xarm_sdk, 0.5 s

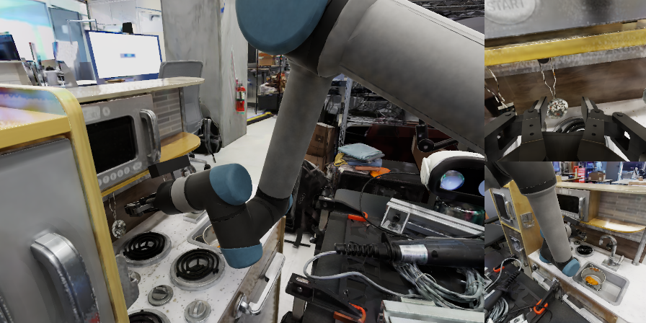R 756 54 154, 91 -2 -41, -7 -99 -10, 42. Camera 291 439 482, 42 -83 -37, -89 -45 0
arm.set_servo_cartesian([756.1, 54.3, 154.4, -166.5, -65.1, -16.0])
arm.set_gripper_position(423)

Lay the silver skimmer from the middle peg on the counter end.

arm.set_servo_cartesian([769.0, 73.1, 149.1, -180.6, -76.0, 1.7])
